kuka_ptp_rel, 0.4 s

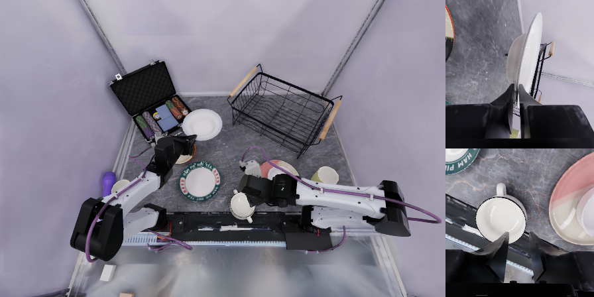R joints 74 68 49 -50 18 46, 91 -80 108, 39 25 -89, 44 -89 -6, 34. L joints -17 65 25 20 -3 -87, 339 169 161, 91 -23 -35, 33 -15 93, 6. Camera -110 15 851, 49 3 -87, 1 -100 -3

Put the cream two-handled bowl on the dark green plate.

R: PTP_REL {A1 -0.16, A2 0.00, A3 0.01, A4 -0.10, A5 -0.17, A6 0.08}
R: GRIP(35.0)
L: GRIP(0.0)
